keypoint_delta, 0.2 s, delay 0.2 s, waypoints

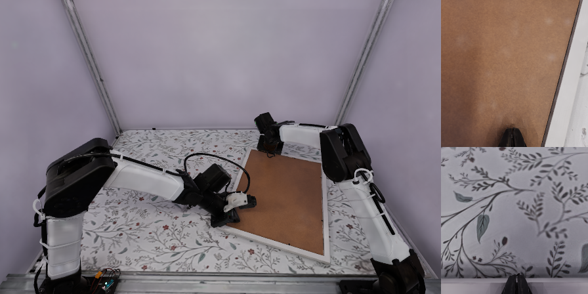R 213 620 736, 16 78 60, 94 6 -33, 0. L 41 623 383, 62 78 2, 0 2 -100, 0. Camera 650, -1 63 77, 100 2 0

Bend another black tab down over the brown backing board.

R494513479503514481503511481 L496508498487509496487510496
